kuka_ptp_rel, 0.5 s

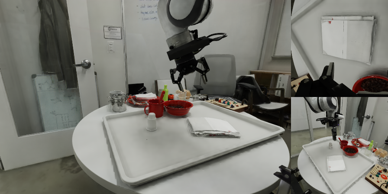R joints 10 17 0 -117 -19 119 58, 529 37 185, -18 -32 -93, 55 75 -36, 84. Camera 127 480 297, 85 -46 -25, -48 -88 -1

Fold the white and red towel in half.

PTP_REL {A1 0.52, A2 0.15, A3 -0.48, A4 0.15, A5 0.23, A6 -0.21, A7 -0.10}
GRIP(84.2)
